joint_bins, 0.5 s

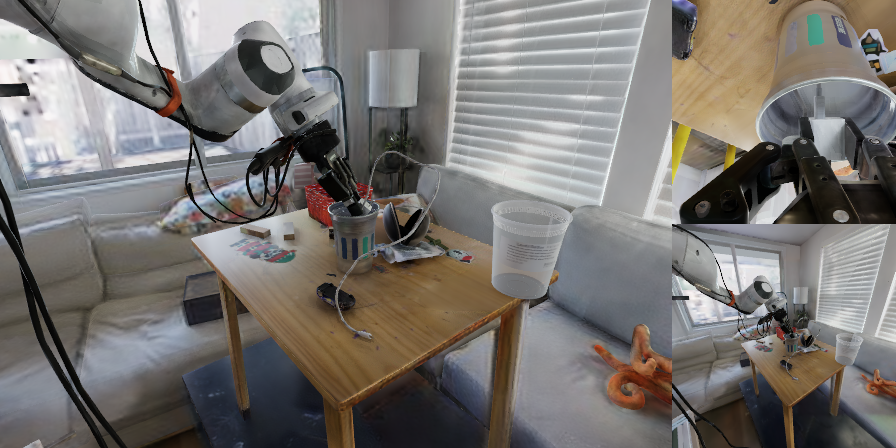R joints 0 4 9 -110 -35 121 83, 633 -4 125, 27 -43 -86, 84 54 -1, 27. Camera 147 -463 367, 63 67 -38, 72 -69 -3

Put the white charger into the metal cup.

128 128 128 120 121 137 135 0
